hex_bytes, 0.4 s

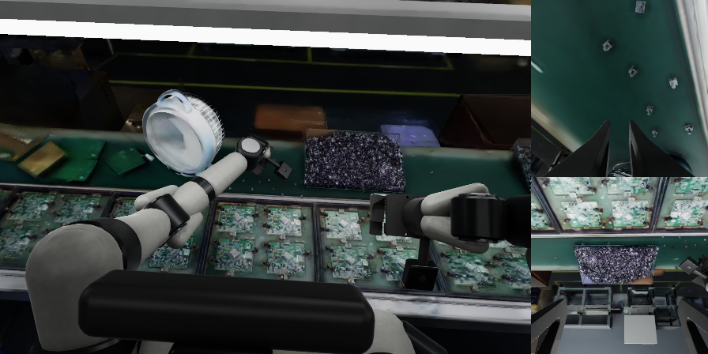R 250 490 339, 5 82 56, -100 1 8, 89. L -25 755 702, -11 94 32, -48 23 -85, 15. Camera 826, 1 75 66, 100 -1 0

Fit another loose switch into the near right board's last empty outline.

80080080080080080001E87D9A185A5AD9A236ED3D
